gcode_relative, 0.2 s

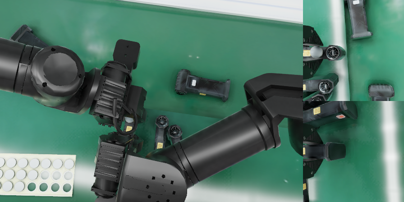R 258 84 66, 34 -2 -94, 7 100 0, 29. L 309 83 102, 0 0 -100, -7 -100 0, 25. Camera 157 6 810, 27 4 -96, 14 -99 0

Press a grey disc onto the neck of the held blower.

T1 G91 G1 X0.0 Y0.0 Z0.0 A0.0 B0.0 C0.0 S0.0
T2 G91 G1 X0.1 Y-0.5 Z-2.9 A0.0 B0.0 C0.0 S18.5
